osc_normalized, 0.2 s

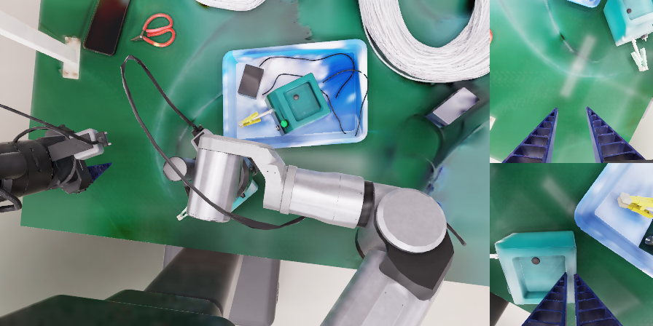R 258 -107 73, 0 0 -100, 72 -70 0, 11. L 273 170 167, 17 -33 -93, -90 -44 -1, 41. Camera 310 -166 868, -3 7 -100, 10 -99 -7

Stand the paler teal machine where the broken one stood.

[0.004, 0.002, 0.006, 0.005, -0.003, 0.000, 1.00, 0.000, 0.000, 0.000, 0.000, 0.000, 0.000, 0.19]
